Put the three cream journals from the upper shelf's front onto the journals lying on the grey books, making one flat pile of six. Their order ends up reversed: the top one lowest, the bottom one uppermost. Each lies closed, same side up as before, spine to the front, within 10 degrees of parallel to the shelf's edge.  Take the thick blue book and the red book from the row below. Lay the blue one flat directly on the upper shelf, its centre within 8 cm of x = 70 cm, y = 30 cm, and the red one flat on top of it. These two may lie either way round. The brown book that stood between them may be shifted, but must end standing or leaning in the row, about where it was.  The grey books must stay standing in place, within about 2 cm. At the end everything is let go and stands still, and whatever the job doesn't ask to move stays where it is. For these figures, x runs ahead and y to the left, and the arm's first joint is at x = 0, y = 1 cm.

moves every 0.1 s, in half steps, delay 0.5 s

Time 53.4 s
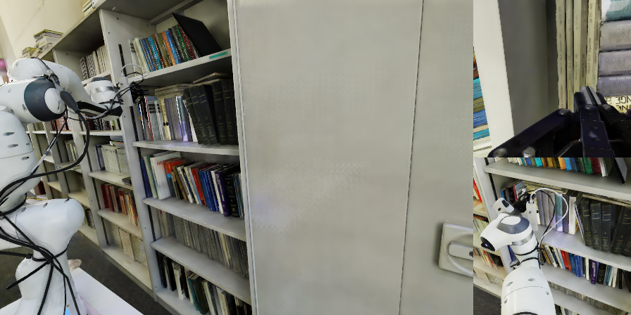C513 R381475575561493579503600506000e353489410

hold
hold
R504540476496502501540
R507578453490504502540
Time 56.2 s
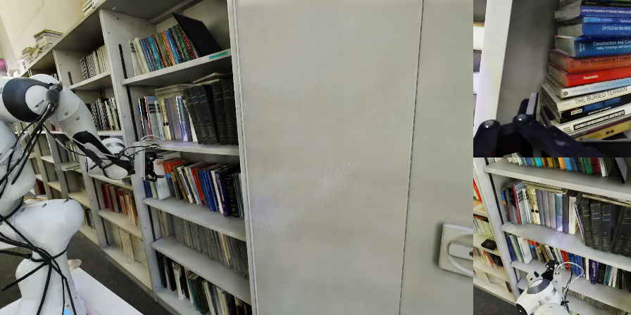C513 R403573534565527571500593464087e359487396

R598546614499500510500
R602540618499500510500
R577534592499500508500
R551530564497498508500
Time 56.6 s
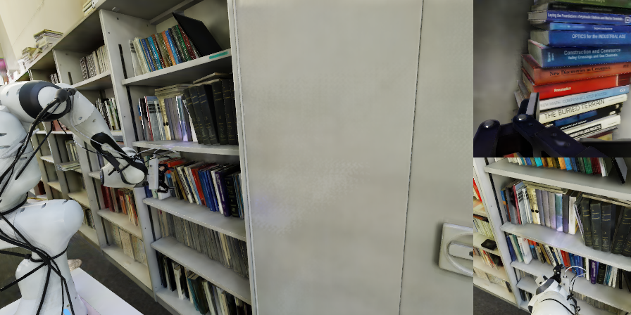C513 R414588537564530571500592461087e357489411

R527526538497498508500
R515520524499498508500
R514514516501498508500
R514512512501498508500
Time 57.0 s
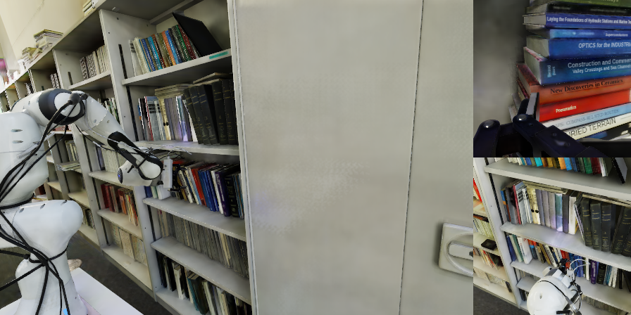C513 R426592549565531570498592461087e356494427

R513510510
R511508508
R503506505
R499504504
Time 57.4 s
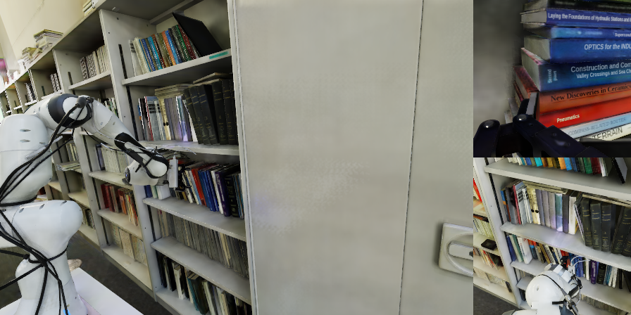C513 R429594555565531570498592460087e356498434

R496500501
R496498499
R496496499
R496496497
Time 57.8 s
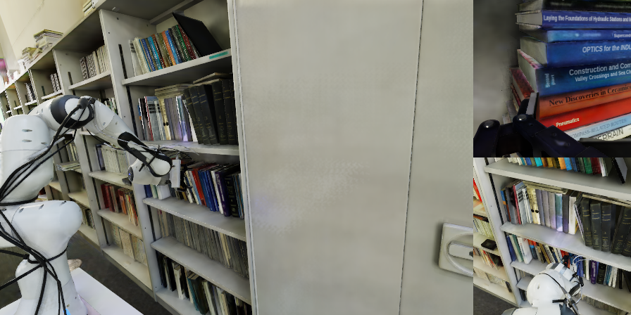C513 R431596556563533570495592461087e357499436

R496496497
R496496497
R496496497
R498496498
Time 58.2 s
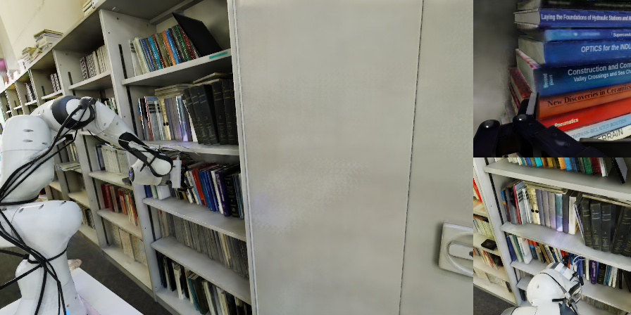C513 R431596556563533570495592460087e357500437

R498496498
R498496498
R499496496
R499496496
R499498496
hold
R499502496
R499502496
R499502496
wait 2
